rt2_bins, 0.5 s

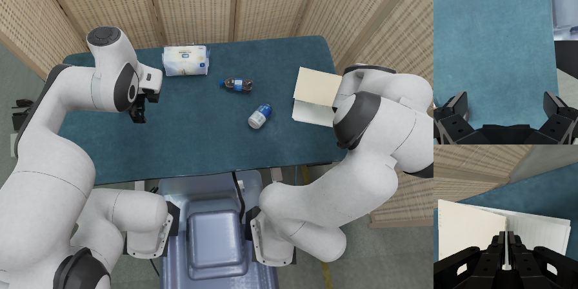R 500 -556 89, 49 -9 -87, -87 6 -50, 4. L 332 239 311, 1 0 -100, -100 3 -1, 85. Camera -49 -13 1044, 34 1 -94, 6 -100 1

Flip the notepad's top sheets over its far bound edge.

0 129 128 129 128 128 128 255 128 128 128 128 128 128 0
